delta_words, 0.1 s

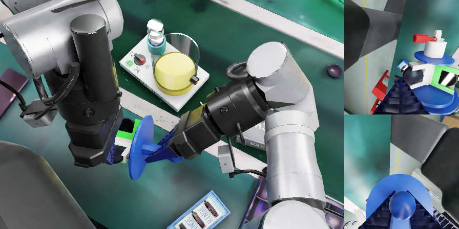R -40 629 122, -73 57 -38, -19 -70 -69, 24. L -114 572 103, -3 93 -36, 21 36 91, 0. Camera 869, 0 95 32, 100 0 0

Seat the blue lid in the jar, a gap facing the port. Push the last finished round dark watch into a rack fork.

R left 4 up 6 near 2 ccw 1 tipleft 1 close 24 L down 1 away 3 tipaway 1 open 2
